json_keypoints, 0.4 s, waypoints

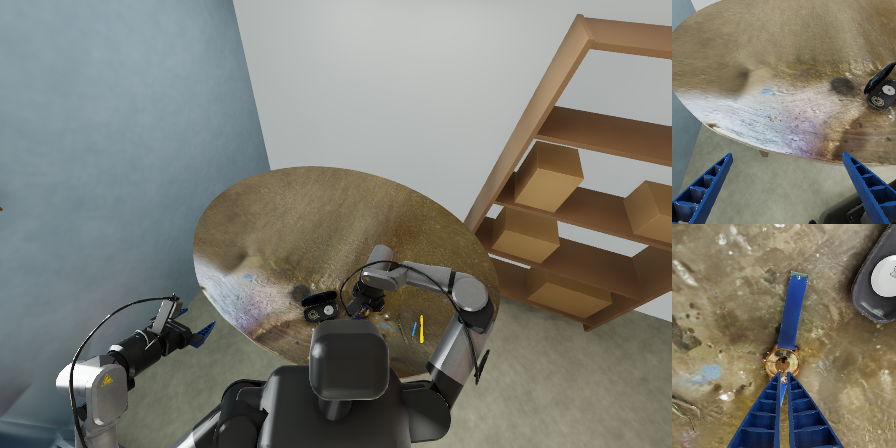R 345 -122 36, -5 5 -100, 68 73 0, 5. L 242 405 213, 73 -33 -60, -40 -92 2, 101. Camera -84 -2 1039, 64 -1 -77, -2 -100 0
{"right": {"points": [351.4, -127.8, 155.8, 336.7, -131.0, 36.1, 354.0, -112.4, 36.2]}, "left": {"points": [154.9, 444.7, 284.3, 218.2, 349.4, 213.9, 266.8, 460.2, 211.4]}}

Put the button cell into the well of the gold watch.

{"right": {"points": [342.7, -120.8, 144.3, 328.8, -123.2, 24.6, 344.7, -106.1, 24.7]}}
